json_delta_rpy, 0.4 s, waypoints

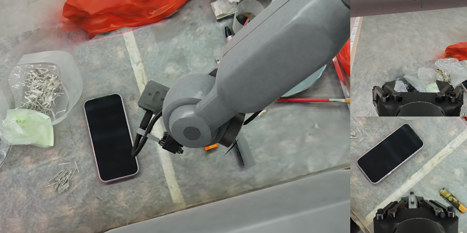R 280 -60 43, 8 11 -99, 79 -62 0, 16. L 291 331 220, 77 -21 -60, -25 -97 2, 89. Camera 110 -20 1092, 19 -5 -98, -26 -97 0

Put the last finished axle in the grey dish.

{"right": {"position": {"x": -1.5, "y": -20.2, "z": 0.8}, "rotation": {"roll": 0.0, "pitch": 0.2, "yaw": -0.1}}}
